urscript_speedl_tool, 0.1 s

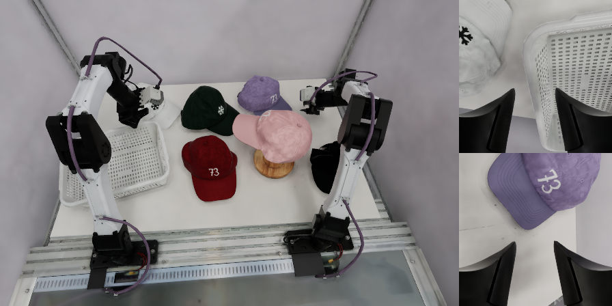R 297 751 738, -75 53 40, -1 -62 79, 52. L -341 691 604, 26 96 13, 20 8 -98, 54. Camera 841, 0 84 55, 100 0 0

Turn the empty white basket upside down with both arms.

speedl(in_tool([0.000, -0.002, -0.004, 0.00, 0.00, 0.00]), a=5) # right
rq_move(98) # right
speedl(in_tool([-0.079, -0.010, -0.014, 0.02, -0.16, -0.11]), a=5) # left
rq_move(92) # left
